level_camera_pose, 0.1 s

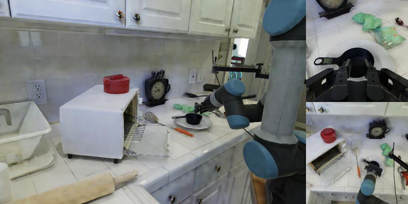R 262 349 981, -27 64 72, 96 12 26, 25. Camera 441, 2 30 95, 100 -5 0
R566587495473564572596512526025

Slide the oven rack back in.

R551588490457562565590534528025
